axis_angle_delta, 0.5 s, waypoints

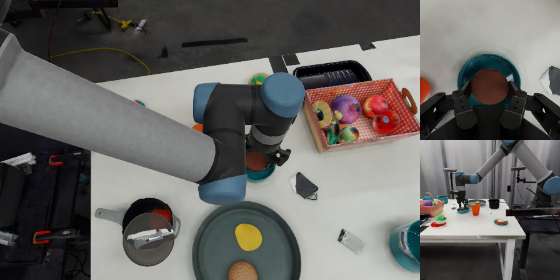R 698 55 43, -1 0 -100, 87 -50 -1, 60. Camera 553 -218 708, 3 45 -89, 100 -7 0

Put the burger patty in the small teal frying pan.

position: -0.1 0.1 -1.8; rotation: -0.09 0.61 0.78 0.1; gripper: 2.0
